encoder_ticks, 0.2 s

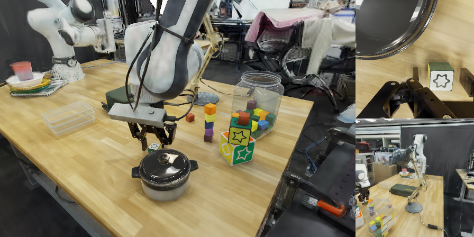R joints 22 45 2 -111 -4 157 87, 544 249 20, -1 0 -100, 87 50 0, 59. Camera 116 518 405, 66 -56 -49, -66 -75 -3
2299,2563,2074,780,2000,3831,3033,59

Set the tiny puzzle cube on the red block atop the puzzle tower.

2302,2563,2071,781,1997,3831,3033,55
